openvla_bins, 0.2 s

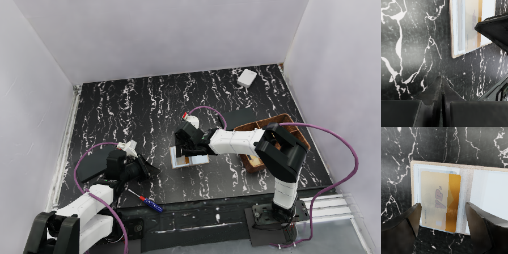R -26 103 946, -34 4 94, 94 -7 34, 60. L -139 174 903, 57 -20 80, 67 -45 -59, 0. Camera 891, -2 -54 -84

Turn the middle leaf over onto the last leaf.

128 129 128 128 127 128 168 127 128 128 128 128 128 0
